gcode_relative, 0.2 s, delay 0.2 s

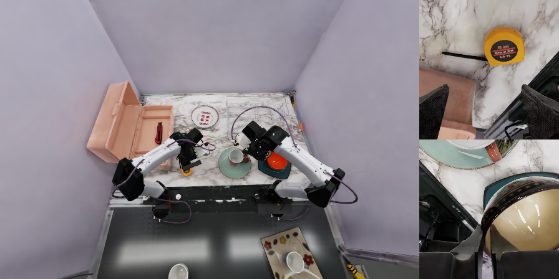R 156 -195 188, 17 9 -98, 89 -45 11, 7. L 174 179 99, 8 -7 -99, -94 -35 -5, 85. Camera -167 41 950, 49 0 -87, -1 -100 0

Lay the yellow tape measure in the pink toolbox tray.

T1 G91 G1 X0.0 Y0.0 Z-0.5 A0.2 B0.0 C-0.1 S0.0
T2 G91 G1 X-5.6 Y-1.0 Z0.0 A0.0 B0.2 C-0.1 S85.0
